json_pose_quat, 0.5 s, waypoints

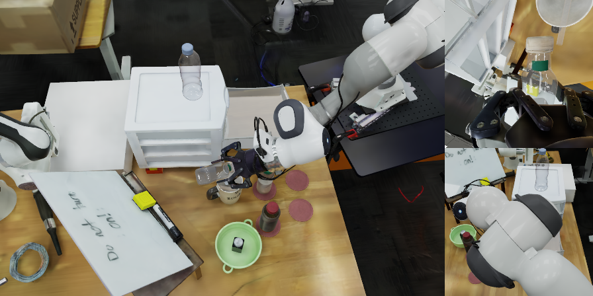R 739 238 263, 78 -29 -55, 2 90 -44, 55. Camera 888 728 1255, -16 -49 -86, -95 32 0
{"arm": {"position": [0.739, 0.238, 0.263], "rotation": [0.427, -0.088, 0.876, -0.207], "gripper": 0.055}}

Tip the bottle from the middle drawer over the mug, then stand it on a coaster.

{"arm": {"gripper": 0.014}}
